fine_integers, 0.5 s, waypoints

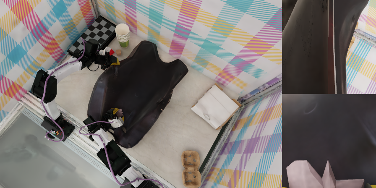R 248 23 69, 93 -15 -35, -32 -80 -50, 49. L 473 182 173, 46 -76 -46, 52 -18 83, 9. Camera 110 -223 1293, 24 16 -96, 55 -83 0
24811,2293,6857,-22512,8529,-16396,4904,47344,18180,17331,18410,8946,1191,893

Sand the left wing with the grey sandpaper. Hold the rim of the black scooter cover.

25220,7055,16648,-19903,9019,-15582,685,47345,18184,17323,18405,8929,1077,0
